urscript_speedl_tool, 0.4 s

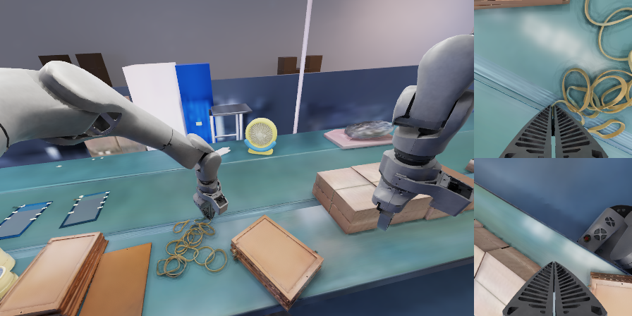R 369 426 350, 18 97 14, -74 22 -64, 0. L -141 607 572, -11 97 22, -76 6 -64, 2. Base. Camera 632, -2 50 87, 100 4 0

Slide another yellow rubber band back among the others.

speedl(in_tool([0.000, 0.000, 0.000, 0.00, 0.00, 0.00]), a=5) # right
rq_move(255) # right
speedl(in_tool([0.024, 0.008, -0.017, 0.28, -0.15, 0.49]), a=5) # left
rq_move(255) # left
set_base([0.000, 0.000, 0.000])
